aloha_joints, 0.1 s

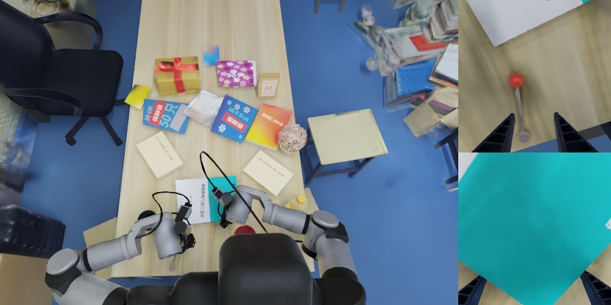R joints -53 -19 61 -86 -41 81 -64, 337 11 23, 15 14 -98, 70 -72 1, 90. L joints -30 67 -47 -140 52 87 37, 227 203 115, 12 -5 -99, -35 -94 1, 39. Camera 63 29 1275, 40 -1 -92, -4 -100 -1
[-0.530, 1.170, -0.821, -2.437, 0.901, 1.513, 0.642, 0.38, -0.929, -0.325, 1.069, -1.498, -0.710, 1.405, -1.110, 0.87]

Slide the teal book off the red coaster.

[-0.530, 1.170, -0.821, -2.437, 0.901, 1.513, 0.642, 0.42, -0.929, -0.325, 1.069, -1.498, -0.710, 1.405, -1.110, 0.85]
